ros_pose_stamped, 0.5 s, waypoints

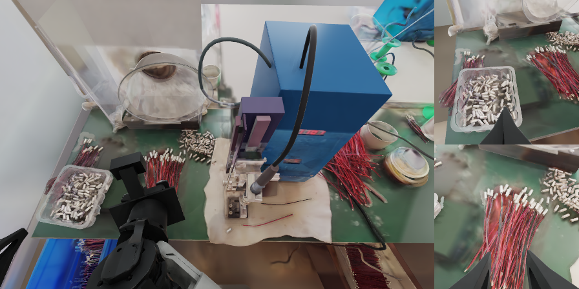R 490 81 104, 66 22 -72, 32 -95 0, 33. L 401 276 146, 87 -21 -45, -24 -97 -1, 0. Camera 394 -43 478, 47 -2 -88, -1 -100 2
right_pose: {position: {x: 0.4901, y: 0.0812, z: 0.1038}, orientation: {x: -0.914, y: -0.149, z: -0.372, w: 0.062}}
right_gripper: {position: 0.0329}
left_pose: {position: {x: 0.4011, y: 0.2759, z: 0.1461}, orientation: {x: 0.846, y: -0.104, z: 0.520, w: 0.061}}
left_gripper: {position: 0.0000}

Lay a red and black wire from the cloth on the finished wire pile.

right_pose: {position: {x: 0.4206, y: 0.0444, z: 0.1530}, orientation: {x: -0.864, y: -0.218, z: -0.441, w: 0.109}}
right_gripper: {position: 0.0404}
left_pose: {position: {x: 0.4011, y: 0.2761, z: 0.1460}, orientation: {x: 0.846, y: -0.104, z: 0.520, w: 0.060}}
